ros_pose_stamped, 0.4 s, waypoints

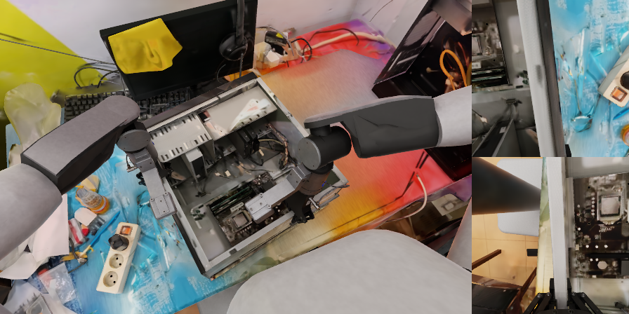R 220 -131 165, -20 12 -97, 98 6 -19, 10. L 444 151 159, 0 1 -100, -6 100 1, 20. Camera 119 68 832, 42 -18 -89, -39 -92 0
right_pose: {position: {x: 0.2201, y: -0.1310, z: 0.1654}, orientation: {x: -0.686, y: -0.719, z: 0.026, w: 0.114}}
right_gripper: {position: 0.0099}
left_pose: {position: {x: 0.4436, y: 0.1512, z: 0.1591}, orientation: {x: 0.031, y: -0.999, z: -0.007, w: 0.002}}
left_gripper: {position: 0.0198}

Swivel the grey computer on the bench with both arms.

right_pose: {position: {x: 0.2139, y: -0.1065, z: 0.1659}, orientation: {x: -0.702, y: -0.700, z: 0.025, w: 0.127}}
right_gripper: {position: 0.0000}
left_pose: {position: {x: 0.4664, y: 0.1464, z: 0.1679}, orientation: {x: 0.000, y: -1.000, z: 0.002, w: -0.005}}
left_gripper: {position: 0.0000}
